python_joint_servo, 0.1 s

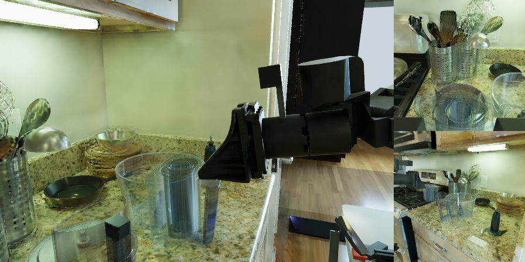R joints 29 70 43 16 23 4, 375 137 214, 98 10 -17, 10 -99 0, 18. Camera 233 528 378, 37 -90 -24, -93 -38 0
arm.servo_j([0.510, 1.216, 0.758, 0.273, 0.400, 0.067])
arm.gripper.move(0.018)

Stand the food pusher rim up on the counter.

arm.servo_j([0.517, 1.274, 0.640, 0.437, 0.382, 0.072])
arm.gripper.move(0.000)
